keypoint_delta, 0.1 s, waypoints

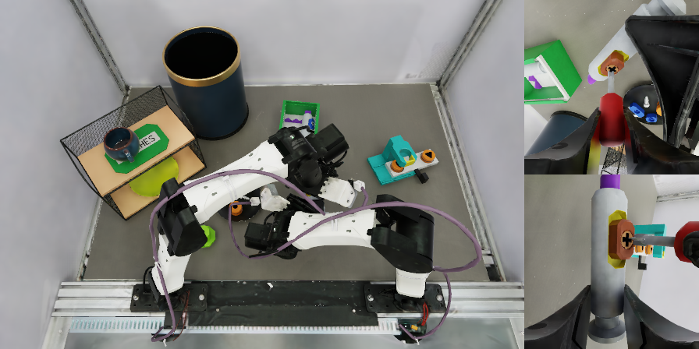R 113 847 374, 30 39 87, 46 -86 23, 32. L 78 770 407, 27 95 18, -45 29 -85, 22. Camera 965, -3 87 48, 100 3 0

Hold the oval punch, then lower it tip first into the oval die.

R500500500516471508486526493 L499496498509494517484507482
